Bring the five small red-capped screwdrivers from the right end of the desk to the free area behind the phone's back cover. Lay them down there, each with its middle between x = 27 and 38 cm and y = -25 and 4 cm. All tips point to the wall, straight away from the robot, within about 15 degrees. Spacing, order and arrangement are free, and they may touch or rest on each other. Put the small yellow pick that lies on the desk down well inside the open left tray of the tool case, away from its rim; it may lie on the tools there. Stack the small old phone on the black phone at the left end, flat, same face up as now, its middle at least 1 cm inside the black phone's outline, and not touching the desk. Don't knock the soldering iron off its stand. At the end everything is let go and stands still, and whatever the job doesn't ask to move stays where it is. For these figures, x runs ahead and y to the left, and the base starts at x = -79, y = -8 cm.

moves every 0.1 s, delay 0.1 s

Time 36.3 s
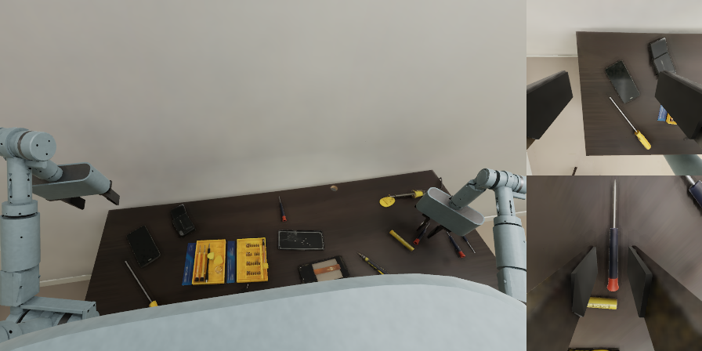C553 R638709346500600500571500429030e624644260 L376655342498598521599499515088e382639264 E491552

hold
R501504500
R502508499500502500500
R501510498
R500510499
R500510500
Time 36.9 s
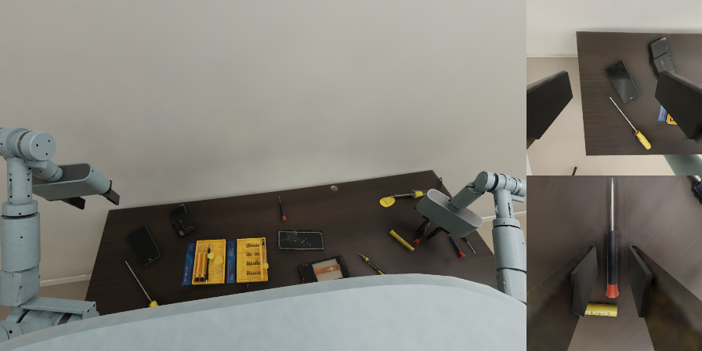C553 R638712346500600501569501428030e624644260 L376655342498598521599499515088e382639264 E491552

R500510500
R499505500500500500470
R499501500500500500470
R500500500500499500488
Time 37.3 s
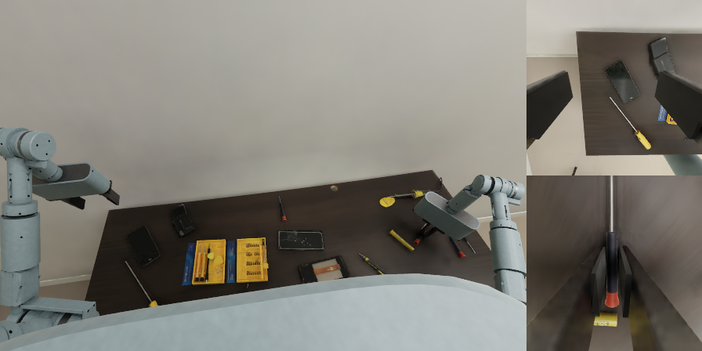C553 R639715346500600501569501428011e623644260 L376655342498598521599499515088e382639264 E491552

R500500500500499500492
R500501500500500500492
R500500500500500500492
R496484501
R493468502
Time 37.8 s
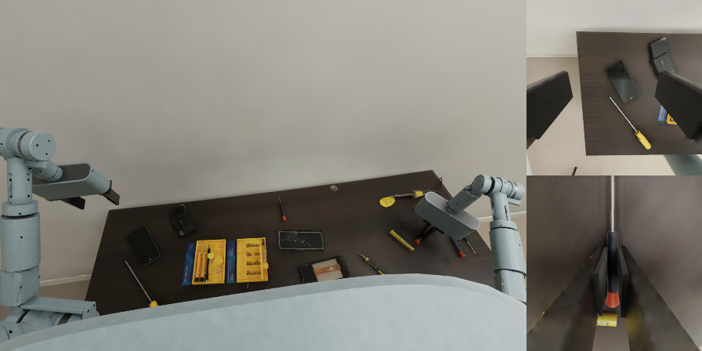C553 R638714345500600501570500428010e623644260 L376655342498598521599499515088e382639264 E491552

R480462506501492500492
R468460509501484500492
R461462511500481500492
R458466512500481500492
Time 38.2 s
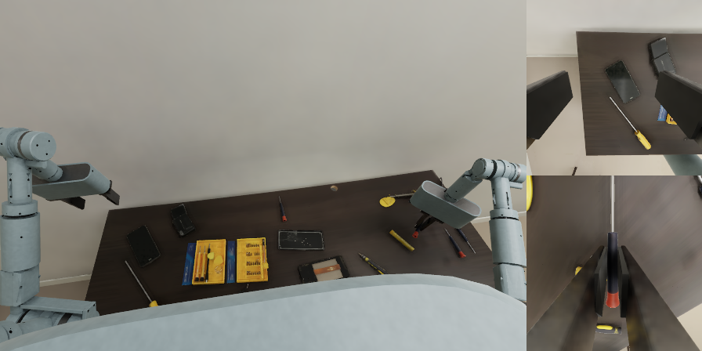C553 R627698347500600500580501440010e623644264 L376655342498598521599499515088e382639264 E491552

R456468513501482500492
R455469512501482500492
R475482508501490500492
R495495504
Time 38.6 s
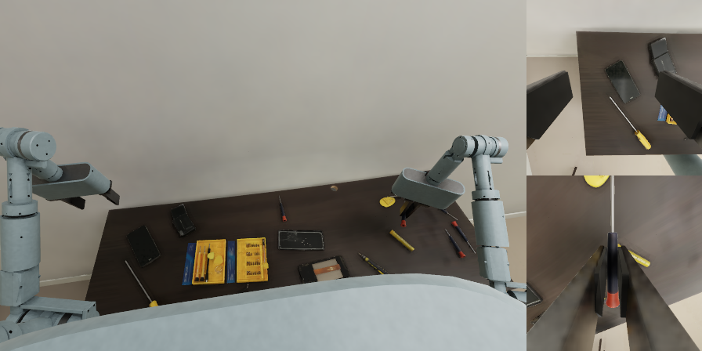C553 R608684353499600501593501464009e620643273 L376655342498598521599499515088e382639264 E491552

hold
hold
hold
R490506504499499501492e494501503
R464519514498495503492e479503512
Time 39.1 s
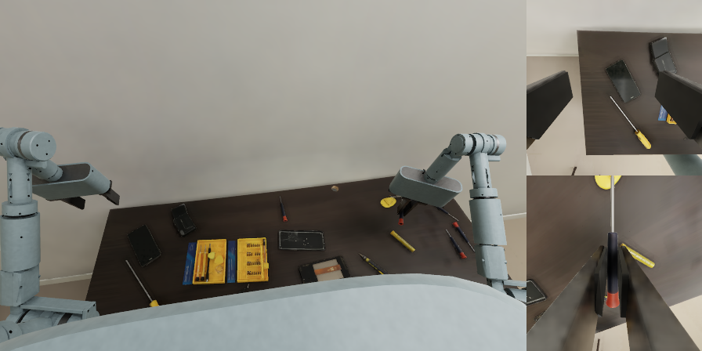C553 R608685352499600501593501464009e617643274 L376655342498598521599499515088e382639264 E491552

R431533524498491504492e460504521
R402540529498487505492e443502529
R383539529498482504492e433497534
R375533525500479501492e429490535
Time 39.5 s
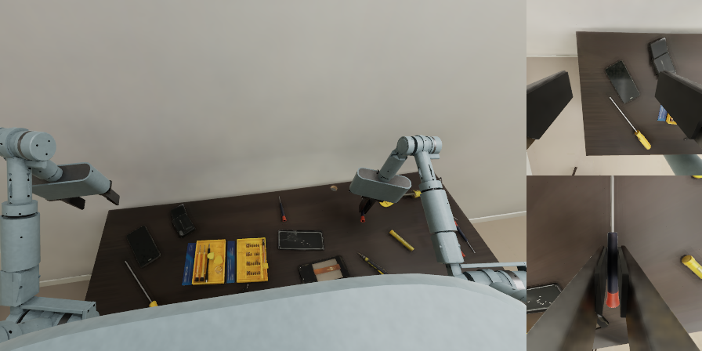C553 R576700364494600497598505479009e600643283 L376655342498598521599499515088e382639264 E491552

R380525518502479498492e431484530
R398516512503480497492e439481525
R424508507503484497492e453483518
R456503504502491497492e471488510
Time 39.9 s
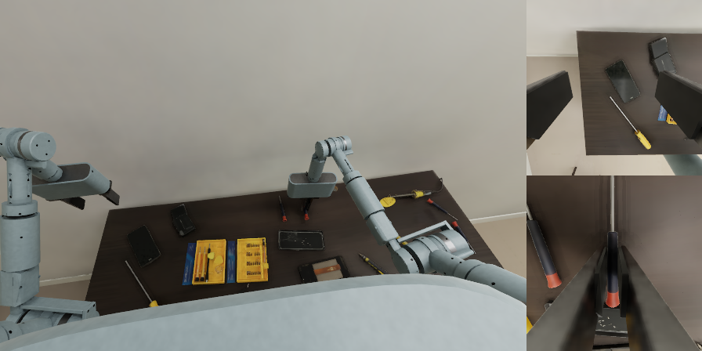C553 R525711372498600500599502511009e573638296 L376655342498598521599499515088e382639264 E491552

R483500502501496499492e489495504
R497499500
hold
hold
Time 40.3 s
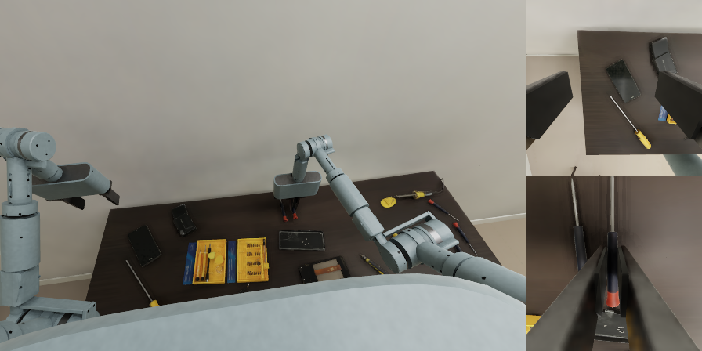C553 R521711372499600500599501514009e568635297 L376655342498598521599499515088e382639264 E491552

hold
R500505500
R500509500
R500511499
R500512499
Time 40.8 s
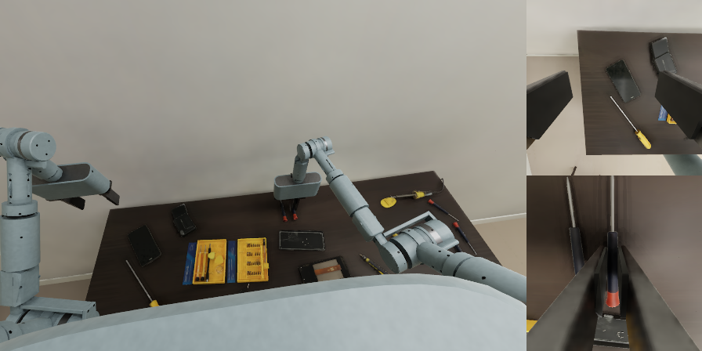C553 R522713372499600501599501514009e568635297 L376655342498598521599499515088e382639264 E491552

R501506500500500500522
R501501500500500500522
R500500500500500500510
hold
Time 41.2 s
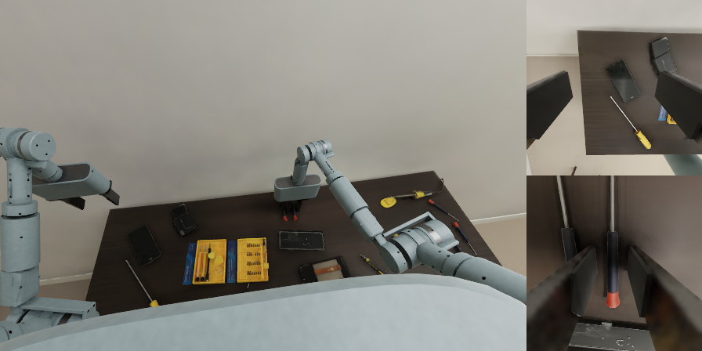C553 R522715372499600501599501514031e568635297 L376655342498598521599499515088e382639264 E491552

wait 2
R500484500
R500468500
R516462498501502500500
R532460494
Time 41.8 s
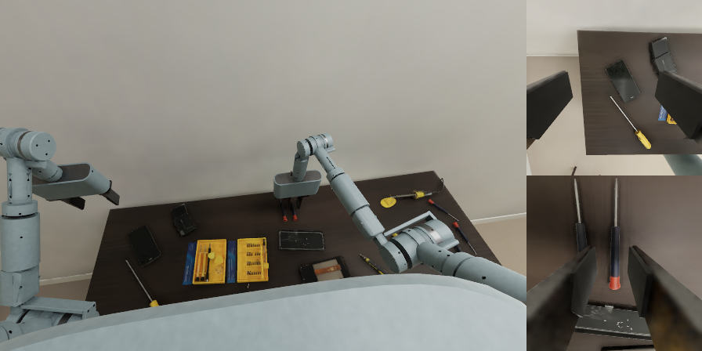C553 R523706372499600500599501515031e569636297 L376655342498598521599499515088e382639264 E491552

R540464492
R543468491
R545470491
R546470491
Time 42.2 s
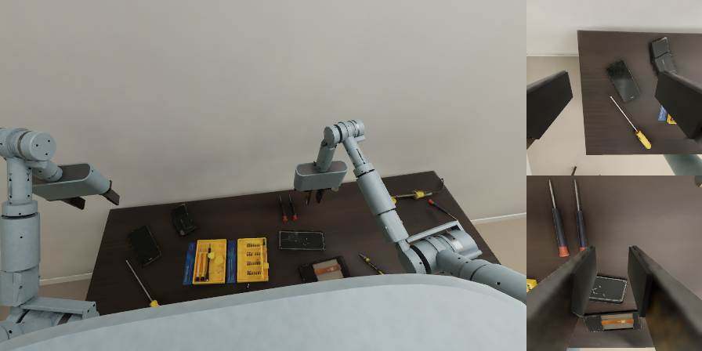C553 R542689367499600501599501513031e583639295 L376655342498598521599499515088e382639264 E491552

R546470491
R546470491
R545470491
R546470491
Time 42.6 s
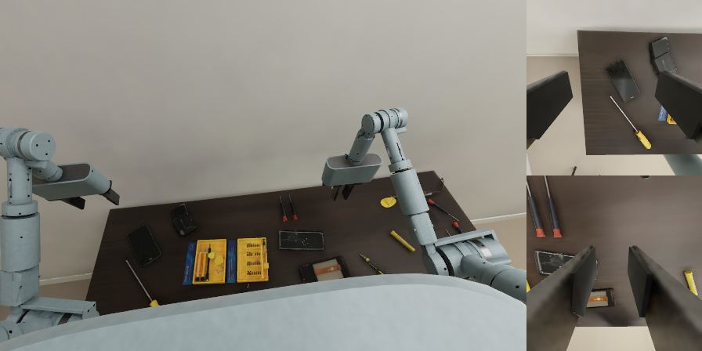C553 R559677363499600501599501513031e594640294 L376655342498598521599499515088e382639264 E491552

R526483495
R506496500
hold
hold
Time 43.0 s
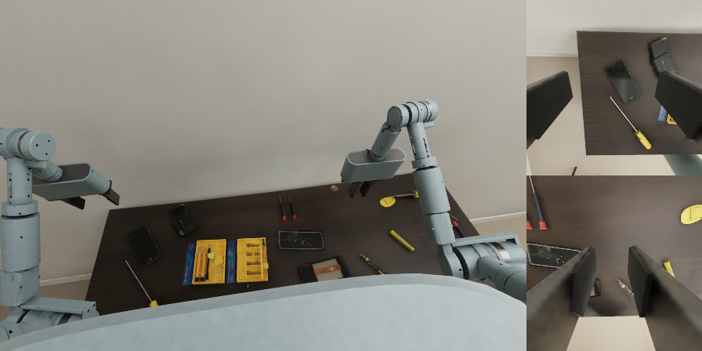C553 R569671361500600501599500513031e601639293 L376655342498598521599499515088e382639264 E491552

hold
R511509499499501501500e506502495
R539533495496500502500e525507479
R577559487495500504500e548509460
R612573476495501504500e565505443
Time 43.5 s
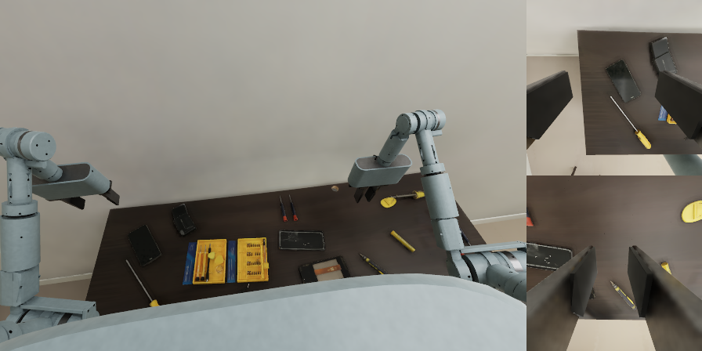C553 R585685359495600498599505514031e612640283 L376655342498598521599499515088e382639264 E491552

R639570463497502501500e574496435
R650555456500503499500e573484434
R645534456502502496500e565476442
R620515463503501494500e550474455
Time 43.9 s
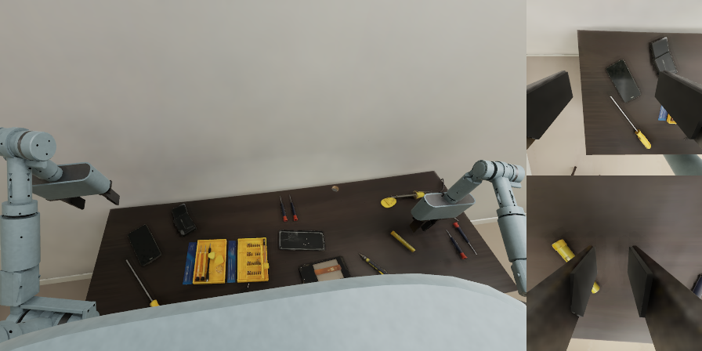C553 R646709343495600499599505513031e638637260 L376655342498598521599499515088e382639264 E491552

R574503476502501495500e530482473
R528500489e511493490
R504500498
hold
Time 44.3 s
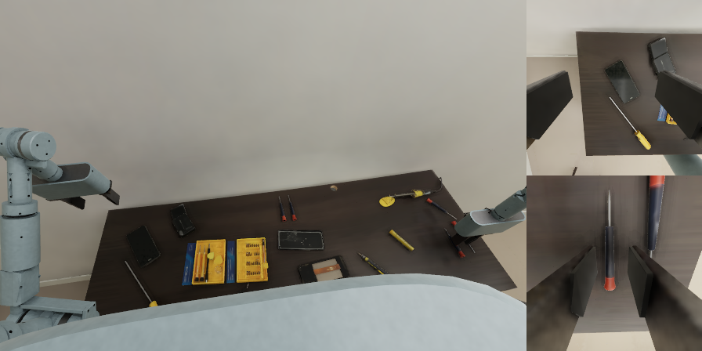C553 R665709337500600500599500512031e648631251 L376655342498598521599499515088e382639264 E491552

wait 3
R499504500
R498508499
R498510499
R499510500
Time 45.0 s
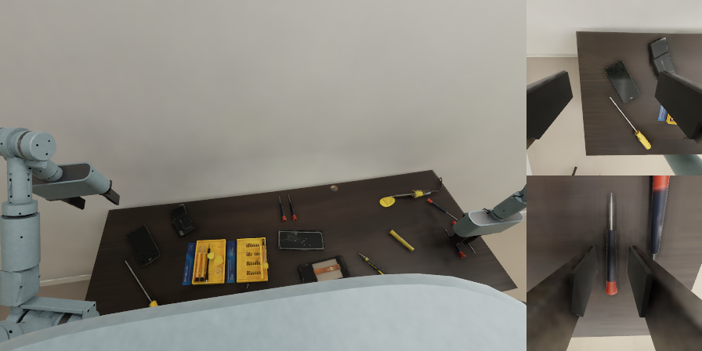C553 R664711337500600501599500512031e647632251 L376655342498598521599499515088e382639264 E491552

R499509501
R499510500
R499506500500500500469
R499501500500501500469
